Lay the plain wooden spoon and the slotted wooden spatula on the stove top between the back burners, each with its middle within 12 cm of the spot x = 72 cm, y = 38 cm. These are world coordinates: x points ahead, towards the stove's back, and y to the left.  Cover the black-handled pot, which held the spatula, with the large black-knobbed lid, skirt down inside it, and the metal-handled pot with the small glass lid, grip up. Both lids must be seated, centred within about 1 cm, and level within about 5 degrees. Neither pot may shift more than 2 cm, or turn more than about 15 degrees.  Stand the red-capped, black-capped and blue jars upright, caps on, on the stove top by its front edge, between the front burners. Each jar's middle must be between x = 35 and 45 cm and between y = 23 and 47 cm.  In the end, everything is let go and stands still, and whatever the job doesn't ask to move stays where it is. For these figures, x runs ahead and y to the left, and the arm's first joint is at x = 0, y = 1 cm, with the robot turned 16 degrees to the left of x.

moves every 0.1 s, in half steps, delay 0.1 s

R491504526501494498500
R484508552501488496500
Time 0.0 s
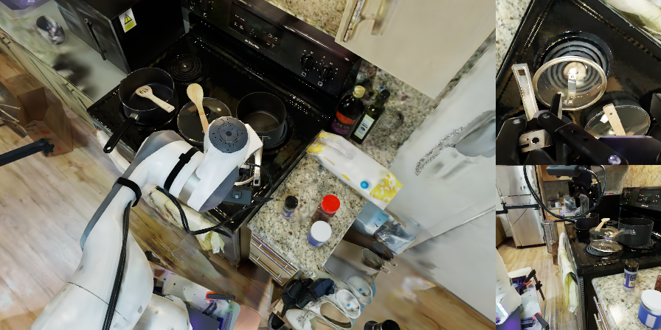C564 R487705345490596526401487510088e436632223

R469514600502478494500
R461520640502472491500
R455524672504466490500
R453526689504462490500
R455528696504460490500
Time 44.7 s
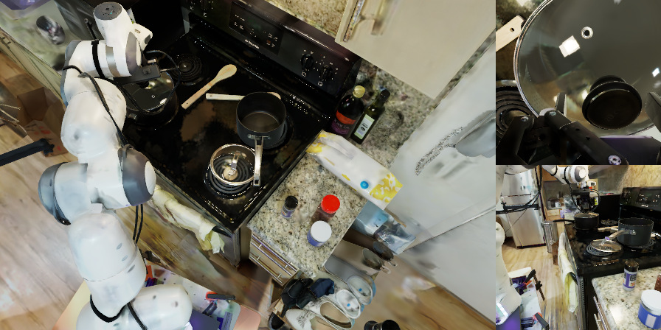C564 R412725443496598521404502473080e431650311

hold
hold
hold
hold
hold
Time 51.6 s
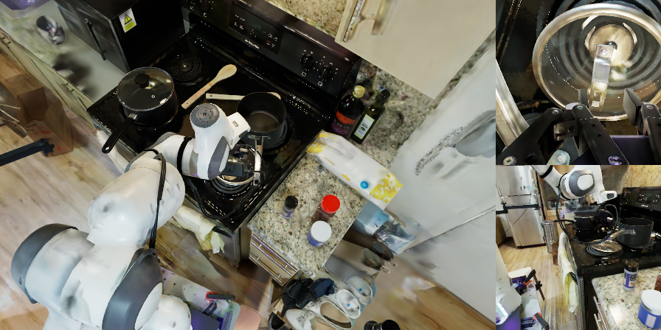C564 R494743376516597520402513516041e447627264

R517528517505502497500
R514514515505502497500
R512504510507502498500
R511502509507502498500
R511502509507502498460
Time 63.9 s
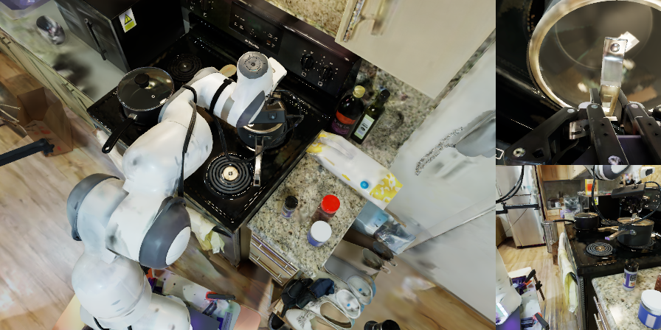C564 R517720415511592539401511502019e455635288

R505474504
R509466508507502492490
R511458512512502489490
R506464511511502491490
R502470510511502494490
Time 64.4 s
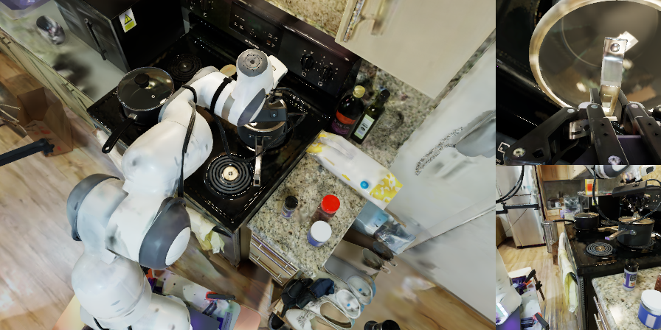C564 R519718415513591539401514502019e455635288

R498478509510502495490
R498482509510502498490
R498482509510502498490
R498484509510502498490
R496486505507500498490
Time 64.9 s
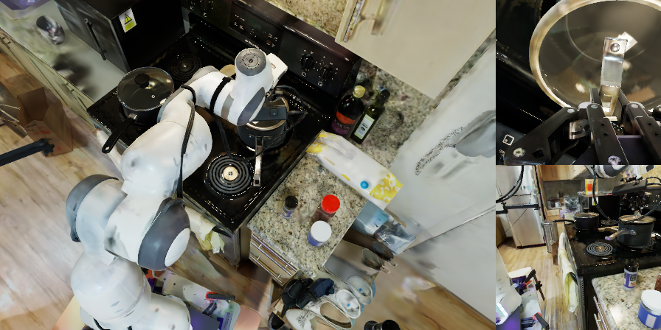C564 R519716416515590540401515502019e454634287

R494492500
R495496496
R497500495
R498502496
hold
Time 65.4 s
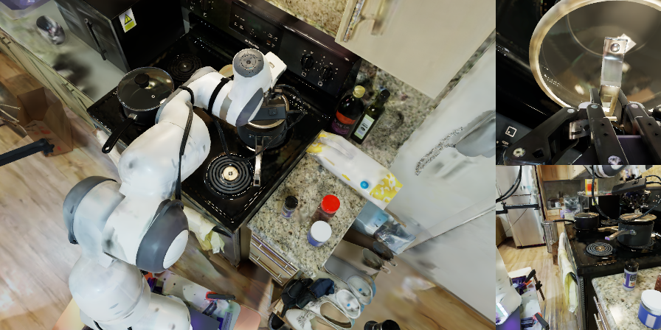C564 R519714417516589542401516503019e454634286

hold
hold
hold
hold
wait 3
R497506503
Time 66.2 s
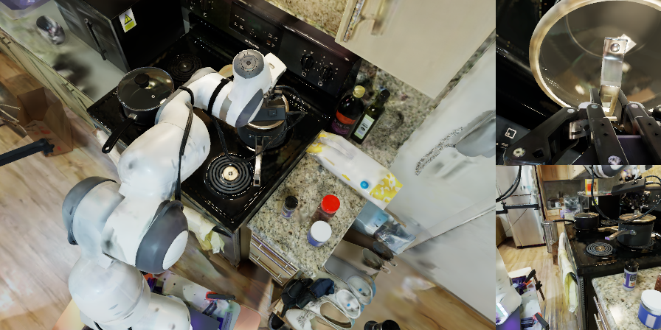C564 R519715416516589542401516503019e454634286

R496514502
R496518502
R499522502
R499524502
R500524503
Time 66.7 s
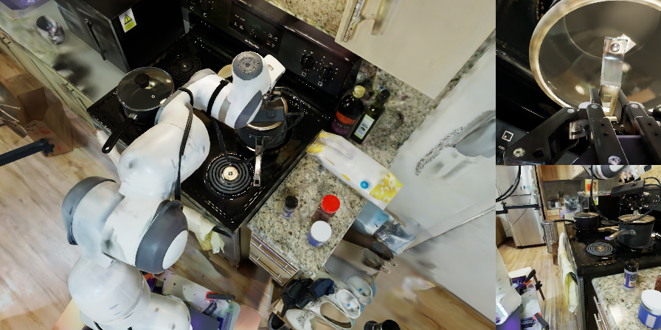C564 R518716416515589542401515503019e454634286

R502526504
R503526505
R505522507
R503516508
R503512508
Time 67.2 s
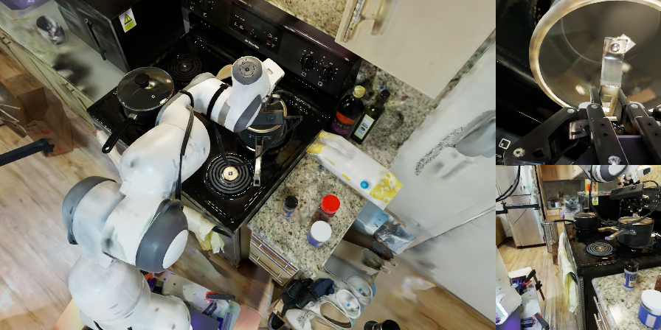C564 R518719415515589542401515503019e454634286

R503510508
R503508508
R503508508
R503508508
R502506507
R502502507
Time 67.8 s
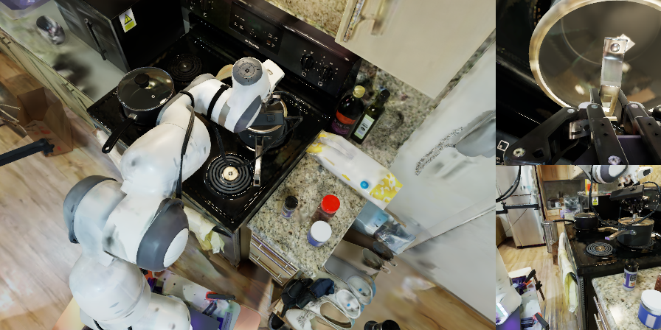C564 R518720416515589542401516503019e454634287

R502500504
R502500504
R502500504
R503500503
hold
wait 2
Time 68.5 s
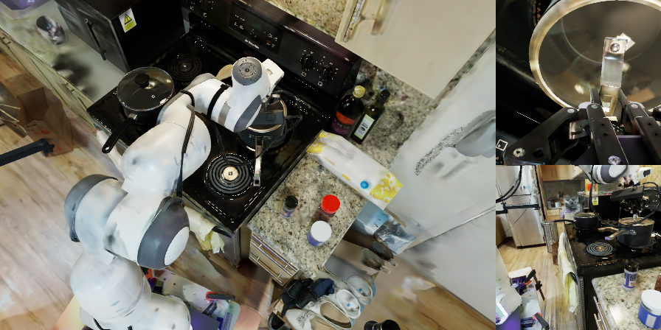C564 R518720417515589543401516503019e454635288

hold
hold
hold
hold
hold
hold
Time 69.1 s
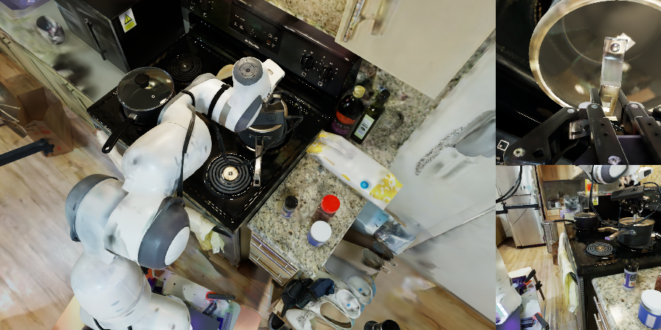C564 R518720417516589543401516503019e454635288

R498500499500500500530
R498500499500500500530
R498500499500500500529
R497504497499500502521
R497508495499500502512
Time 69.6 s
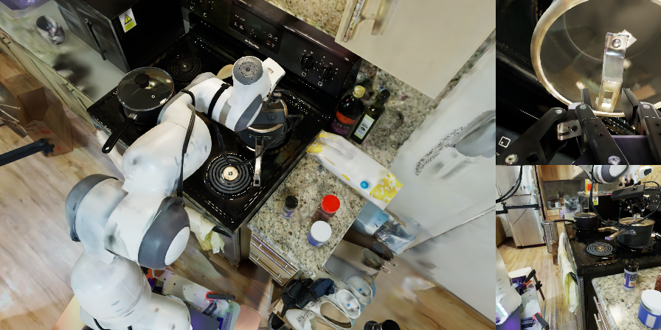C564 R519719417516589543401516503040e454635288

R497508495
R497508495
R497508495
R497506495
R498506496
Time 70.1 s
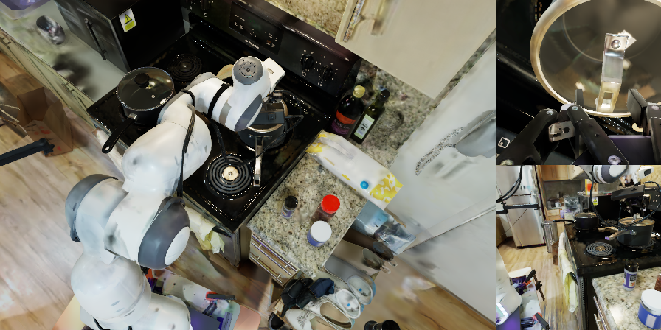C564 R518720417516589543401516503048e454635288

R498502496
hold
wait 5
R505478485
R509458471
R527456429499508502505
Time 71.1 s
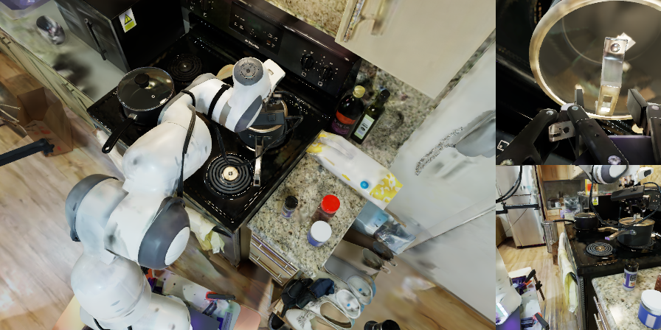C564 R519720416515589543401516503048e454634287

R540460386498514506505
R553482350496518507508
R557502327496520507505
R555518317496522507508
R549524318498520509500
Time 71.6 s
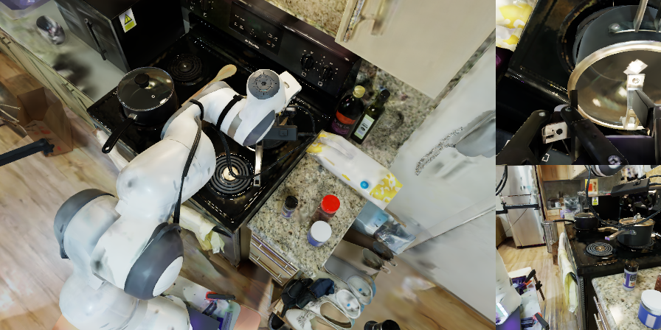C564 R529716397516590540401512512059e454630276

R547524324498520509507
R547522329499520507500
R547522332499520507508
R549522333500518506500
R550522335500518506508
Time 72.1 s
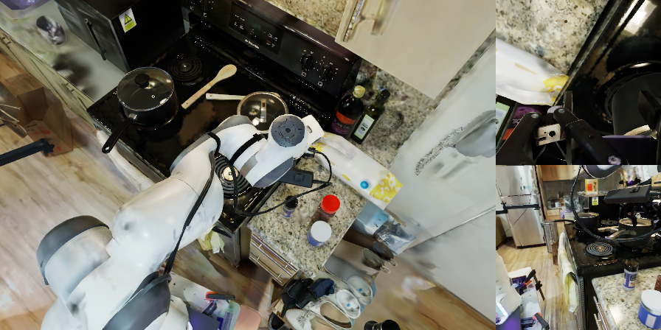C564 R541721366516592536403507525069e452627261

R550522335500520506505
R552522336500520506507
R550522337499520507500
R552526339499520507508
R552530339498520509506
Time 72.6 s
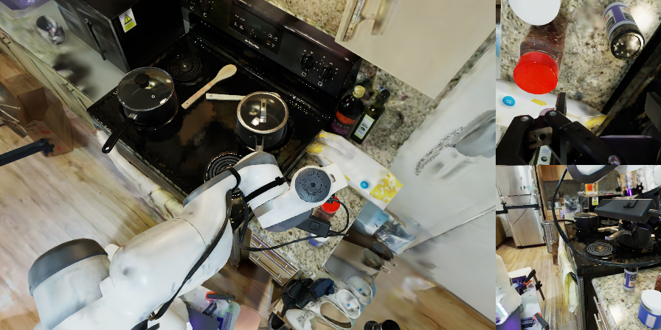C564 R552727336516593533407503537081e450626251

R548540356499518507506
R542548372498514506500
R528550416499510504500
R518550452
R514536481
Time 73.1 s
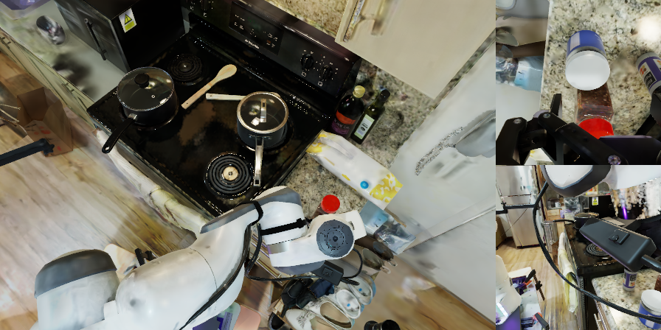C564 R559734311515594531411499546087e450627247

R517524493
R518512497
R520506499
R520504499500502494500
R520504499500502494500
